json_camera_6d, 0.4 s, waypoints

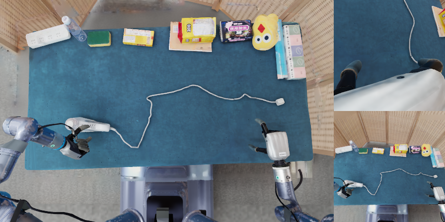R 368 96 868, -51 -32 79, 15 -95 -29, 102, tips 13 60 148, 11 155 151, -5 80 82, -21 78 76, -36 78 70. L -342 98 898, 42 -56 72, -7 77 64, 62, tips -9 80 137, 2 136 154, 12 75 84, 26 81 77, 41 83 66. Camera 1021, -1 -9 -100
{"right": {"position": [0.368, 0.096, 0.868], "rotation": [-0.845, 0.027, -0.535, 0.152, -0.946, -0.288], "gripper": 0.102, "thumb": [0.013, 0.060, 0.148], "index": [0.011, 0.155, 0.151], "middle": [-0.005, 0.080, 0.082], "ring": [-0.021, 0.078, 0.076], "little": [-0.036, 0.078, 0.070]}, "left": {"position": [-0.342, 0.098, 0.898], "rotation": [0.904, 0.321, -0.282, -0.073, 0.766, 0.639], "gripper": 0.062, "thumb": [-0.009, 0.080, 0.137], "index": [0.002, 0.136, 0.154], "middle": [0.012, 0.075, 0.084], "ring": [0.026, 0.081, 0.077], "little": [0.041, 0.083, 0.066]}}

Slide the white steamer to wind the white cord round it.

{"right": {"position": [0.368, 0.096, 0.868], "rotation": [-0.845, 0.027, -0.535, 0.152, -0.946, -0.288], "gripper": 0.102, "thumb": [0.013, 0.060, 0.148], "index": [0.011, 0.155, 0.151], "middle": [-0.005, 0.080, 0.082], "ring": [-0.021, 0.078, 0.076], "little": [-0.036, 0.078, 0.070]}, "left": {"position": [-0.334, 0.087, 0.929], "rotation": [0.904, 0.323, -0.281, -0.071, 0.761, 0.645], "gripper": 0.051, "thumb": [-0.009, 0.083, 0.135], "index": [0.003, 0.132, 0.153], "middle": [0.012, 0.075, 0.084], "ring": [0.026, 0.081, 0.077], "little": [0.041, 0.083, 0.066]}}
